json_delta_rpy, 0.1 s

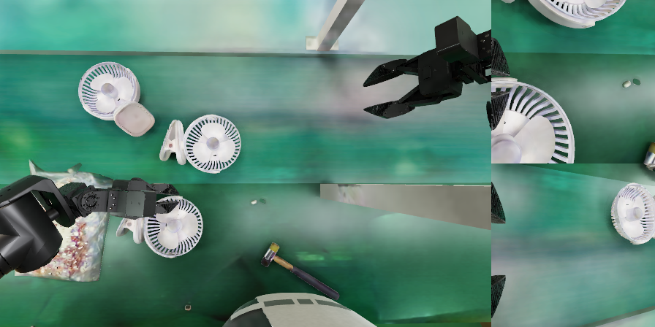R 465 -195 194, -3 55 -84, 100 -4 -6, 51. L 238 251 49, -5 -54 -84, -100 7 1, 14. Camera 278 92 782, 7 -3 -100, 0 -100 3

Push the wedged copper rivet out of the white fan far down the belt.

{"right": {"grip": 0.57}, "left": {"position": {"x": 0.2, "y": -0.2, "z": -1.3}, "grip": 0.13}}
